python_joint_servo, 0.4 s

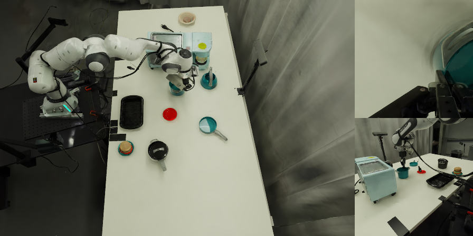R joints -4 61 -7 -61 9 121 -41, 761 -112 81, -2 2 -100, -48 88 2, 3. Camera 474 -960 1403, 12 43 -89, 96 -29 -1
arm.servo_j([-0.077, 1.070, -0.126, -1.056, 0.158, 2.114, -0.712])
arm.gripper.move(0.003)

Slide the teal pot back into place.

arm.servo_j([-0.101, 1.124, -0.103, -0.956, 0.155, 2.055, -0.799])
arm.gripper.move(0.000)
